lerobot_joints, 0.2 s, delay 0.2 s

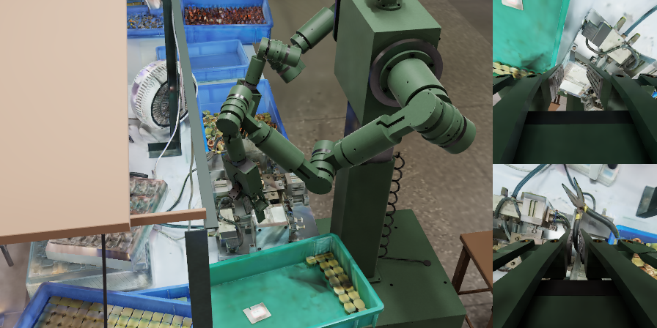R joints 149 -111 27 79 32 -109 -118, 430 -40 174, 30 7 -95, 24 -97 0, 10. L joints -128 -112 102 -92 -5 142 -58, 404 272 183, -21 -14 -97, 52 -85 0, 40. Camera 616 1510 1346, -12 -77 -62, -99 15 0
{"right_j1.pos": 149.3, "right_j2.pos": -110.5, "right_j3.pos": 27.1, "right_j4.pos": 79.0, "right_j5.pos": 32.3, "right_j6.pos": -109.1, "right_j7.pos": -118.3, "right_grip.pos": 11, "left_j1.pos": -128.4, "left_j2.pos": -111.7, "left_j3.pos": 101.6, "left_j4.pos": -91.6, "left_j5.pos": -4.6, "left_j6.pos": 142.1, "left_j7.pos": -58.3, "left_grip.pos": 47}

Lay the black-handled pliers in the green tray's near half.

{"right_j1.pos": 148.9, "right_j2.pos": -118.7, "right_j3.pos": 25.4, "right_j4.pos": 73.0, "right_j5.pos": 30.7, "right_j6.pos": -106.3, "right_j7.pos": -122.6, "right_grip.pos": 0, "left_j1.pos": -138.3, "left_j2.pos": -120.6, "left_j3.pos": 93.8, "left_j4.pos": -71.2, "left_j5.pos": -6.4, "left_j6.pos": 132.5, "left_j7.pos": -73.2, "left_grip.pos": 49}
